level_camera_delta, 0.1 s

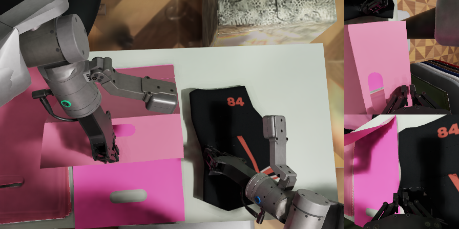R 82 906 113, -57 65 51, 78 62 8, 9. L -99 716 85, 20 87 -44, 7 -46 -88, 7. Camera 985, 0 98 21, 100 0 0

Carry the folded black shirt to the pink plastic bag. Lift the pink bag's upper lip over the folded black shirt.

R497494501501500503491 L499495509500500500493
